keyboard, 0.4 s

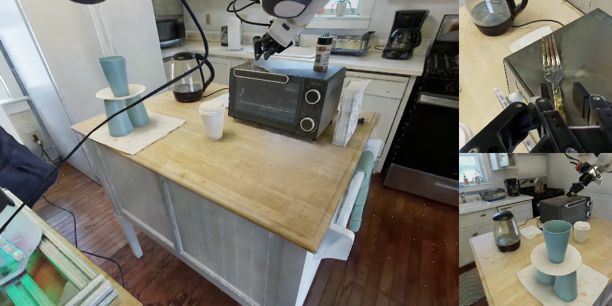R 105 152 850, -33 64 69, 92 7 38, 31. Camera 405, -2 53 85, 100 3 0

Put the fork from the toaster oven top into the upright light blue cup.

> f5 w1 q1
